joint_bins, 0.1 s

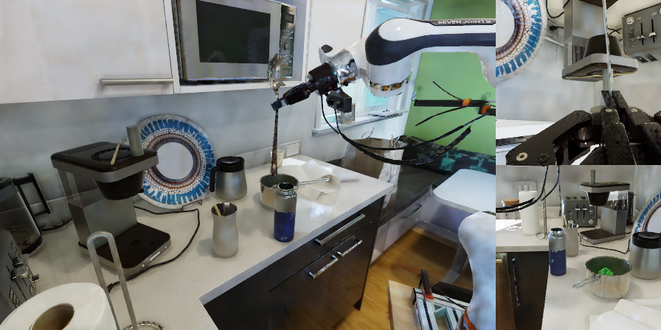R joints 30 -39 -40 -126 20 145 -52, 553 -117 465, 80 37 -48, -42 91 0, 5. Camera 324 543 550, 41 -84 -36, -90 -43 -1

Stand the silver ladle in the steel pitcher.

133 130 124 130 130 128 125 0
